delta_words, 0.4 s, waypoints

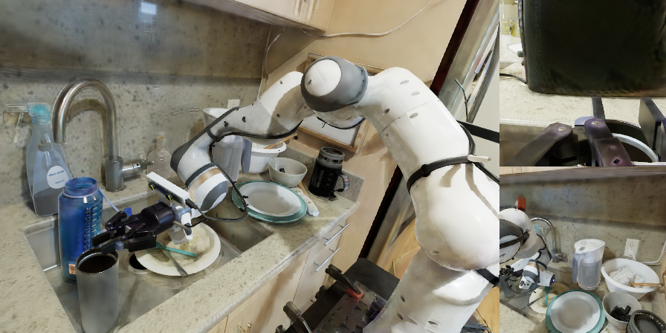R -238 431 463, -56 -2 -83, -83 -1 56, 31. Camera 652, 7 40 91, 99 -17 0

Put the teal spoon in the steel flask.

R right 40 up 4 away 51 tipaway 19 ccw 18 tipleft 8 close 1
